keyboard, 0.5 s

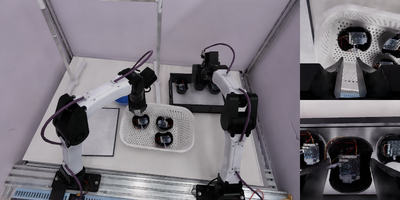R 303 779 660, 2 78 62, 100 0 -4, 68. L -37 735 440, -1 96 26, 100 -1 9, 22. Camera 874, 2 83 56, 100 -3 0

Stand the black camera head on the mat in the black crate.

R> f31 w1 x13 L> d38 f40 w7 k1 e1 x1
